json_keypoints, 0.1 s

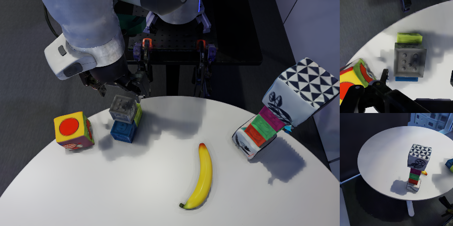R 397 -143 152, -1 2 -100, 19 98 2, 88. Camera 673 -19 615, -45 -1 -89, -2 100 0
{"arm": {"points": [398.1, -145.8, 272.0, 386.2, -196.3, 151.0, 407.1, -89.9, 153.1]}}

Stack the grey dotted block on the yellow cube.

{"arm": {"points": [395.4, -147.4, 260.1, 383.9, -200.7, 140.2, 406.8, -94.8, 139.9]}}
